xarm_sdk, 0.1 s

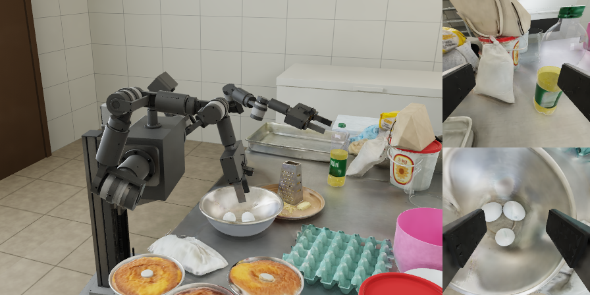R 475 -298 149, 27 -1 -96, -2 -100 0, 62. L 741 273 218, 92 -28 -28, -31 -95 -7, 86. Base. Head 0 44. Camera 661 -1646 806, -18 92 -34, 98 19 0
right.set_servo_cartesian([475.0, -298.0, 148.7, 179.9, -15.5, -0.9])
right.set_gripper_position(612)
left.set_servo_cartesian([741.2, 273.0, 218.0, -165.5, -73.4, -32.0])
left.set_gripper_position(850)
base.move(0.0, 0.0, 0.0)
head.move(0.0, 44.0)

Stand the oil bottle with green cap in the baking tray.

right.set_servo_cartesian([474.9, -297.8, 148.4, 179.9, -15.5, -0.9])
right.set_gripper_position(605)
left.set_servo_cartesian([734.6, 215.7, 193.5, -177.8, -73.3, -25.6])
head.move(0.0, 43.9)
